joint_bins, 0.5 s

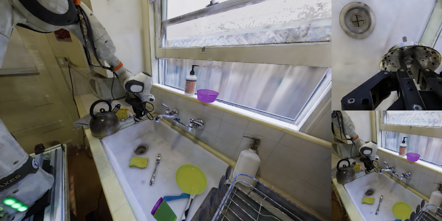R joints 25 32 -8 -115 29 138 -29, 533 210 68, -17 22 -96, -36 89 27, 16. Camera 239 -460 499, 58 67 -46, 76 -65 1

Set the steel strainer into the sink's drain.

96 131 154 104 156 171 44 0
